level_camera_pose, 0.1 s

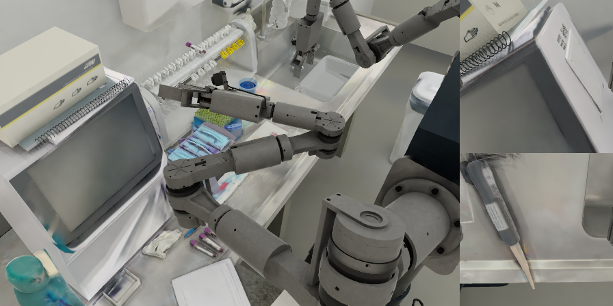R 250 800 1131, 1 100 3, 58 -3 82, 81. L -123 489 628, -95 0 32, 26 56 79, 81. Camera 961, 0 73 68, 100 0 0
R562700533501600503558497582081 L469622407405500532526556579081

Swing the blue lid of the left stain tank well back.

R563700533501600503558497582081 L469624407405499532525558578081
